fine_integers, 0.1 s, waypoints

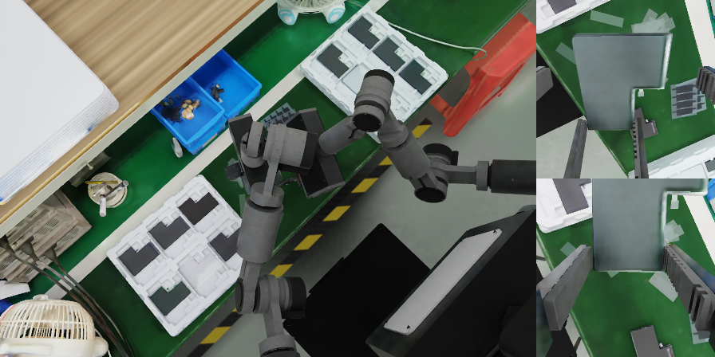R 435 12 223, 27 37 -89, 91 -41 10, 43. L 469 61 259, 10 -3 -99, 90 -43 10, 86. Camera 268 208 1187, 18 -17 -97, -70 -72 0
43485,1159,22342,-24146,-16056,-6585,4256,46932,6136,25850,25904,16383,1077,8642

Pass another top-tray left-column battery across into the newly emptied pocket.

43541,1295,23364,-24265,-15828,-6546,3085,47181,6478,25711,25882,16471,1117,8622
